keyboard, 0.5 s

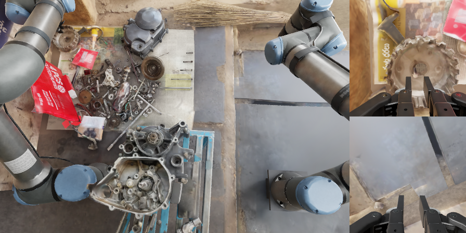R 403 867 496, 0 100 0, -49 0 -87, 22. L -567 896 662, 0 100 0, 2 0 -100, 18. Camera 989, -3 97 25, 100 3 0

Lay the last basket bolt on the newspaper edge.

R> x1 L> a6 f27 i1 q4
